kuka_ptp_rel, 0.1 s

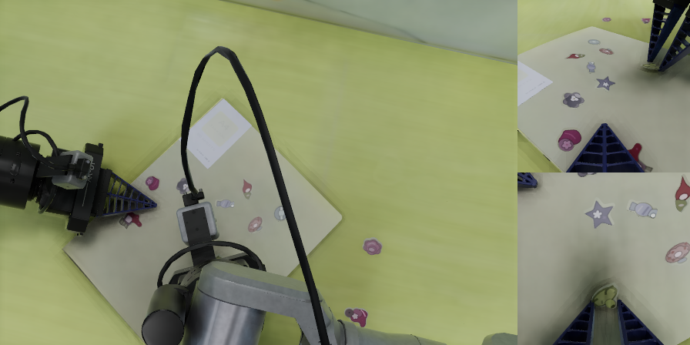R joints -40 -14 72 -109 -15 91 -29, 232 58 24, 32 19 -93, 47 -88 -2, 23. L joints -41 54 -85 -51 0 -66 54, 301 171 26, 6 -93 -37, -100 -7 0, 0. Camera 162 -12 823, 26 5 -96, 21 -98 0

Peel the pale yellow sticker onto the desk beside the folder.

R: PTP_REL {A1 -0.10, A2 -0.08, A3 -0.21, A4 -0.77, A5 -0.13, A6 0.63, A7 0.05}
R: GRIP(0.0)
L: PTP_REL {A1 -0.03, A2 0.19, A3 0.00, A4 -0.46, A5 0.00, A6 0.28, A7 -0.05}
